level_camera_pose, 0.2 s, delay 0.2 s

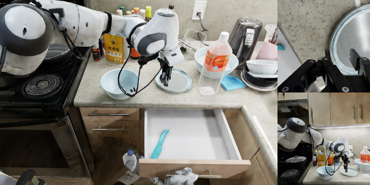R 135 588 711, 11 98 14, 37 -17 91, 40. Camera 655, 0 68 73, 100 0 0
R534647428511598514537483591040

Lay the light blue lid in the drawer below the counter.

R533652427509599511539487591040
